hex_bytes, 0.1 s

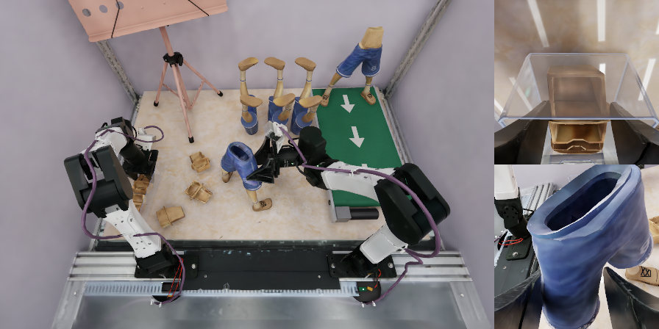R -17 663 363, -100 2 -6, -5 29 96, 59. L -412 824 424, 1 100 8, 99 0 -11, 59. Camera 860, -3 87 50, 100 4 0

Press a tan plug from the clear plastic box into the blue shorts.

800800800800800800CDF80080080080080080067B
